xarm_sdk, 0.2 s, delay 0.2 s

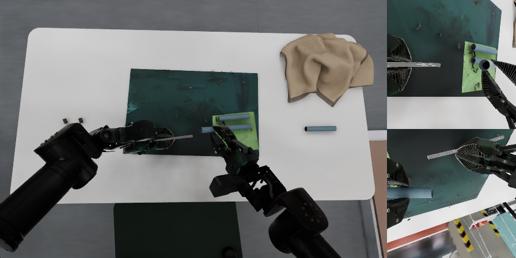R 427 -153 85, 77 37 -52, 63 -29 72, 17. L 426 -14 17, 4 -71 -71, -100 -5 0, 8. Camera 308 -34 850, 17 -7 -98, -10 -99 5
right.set_servo_cartesian([427.4, -152.6, 85.0, 125.7, -27.1, 97.6])
right.set_gripper_position(157)
left.set_servo_cartesian([426.1, -13.8, 16.5, -179.7, -45.1, -87.3])
left.set_gripper_position(72)

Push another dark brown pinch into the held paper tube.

right.set_gripper_position(96)
left.set_servo_cartesian([425.9, -13.0, 20.2, -179.4, -44.7, -87.2])
left.set_gripper_position(201)
